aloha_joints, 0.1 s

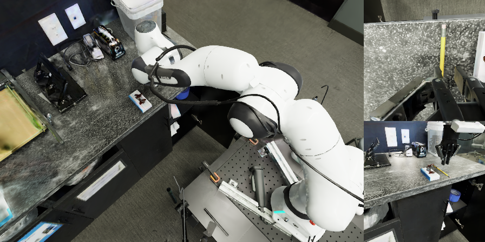R joints 14 47 -9 -74 6 122 2, 749 110 445, 2 0 -100, -6 100 0, 24. Camera 173 422 1334, 35 -29 -89, -64 -77 0
[0.251, 0.818, -0.151, -1.283, 0.109, 2.135, 0.040, 0.27]

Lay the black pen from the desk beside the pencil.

[0.251, 0.779, -0.153, -1.258, 0.103, 2.052, 0.047, 0.27]
